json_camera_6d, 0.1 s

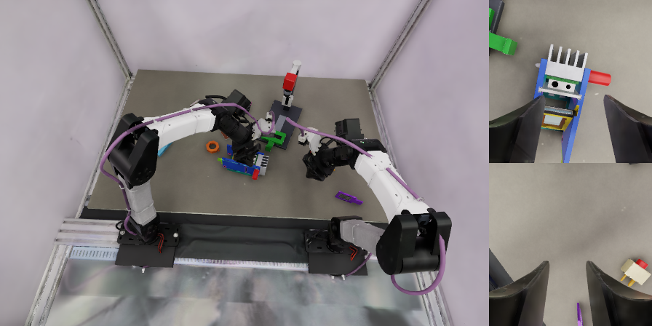R 225 23 859, -51 13 85, 55 -71 44, 41. L 24 -28 881, 65 48 59, -3 80 -60, 67. Camera 869, 2 -49 -87
{"right": {"position": [0.225, 0.023, 0.859], "rotation": [-0.660, -0.690, -0.296, 0.549, -0.713, 0.436], "gripper": 0.041}, "left": {"position": [0.024, -0.028, 0.881], "rotation": [0.761, -0.373, -0.531, -0.031, 0.797, -0.603], "gripper": 0.067}}

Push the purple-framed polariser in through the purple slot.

{"right": {"position": [0.259, 0.057, 0.874], "rotation": [-0.782, -0.622, -0.040, 0.548, -0.716, 0.433], "gripper": 0.040}, "left": {"position": [0.016, -0.025, 0.858], "rotation": [0.832, -0.440, -0.338, 0.197, 0.804, -0.561], "gripper": 0.067}}
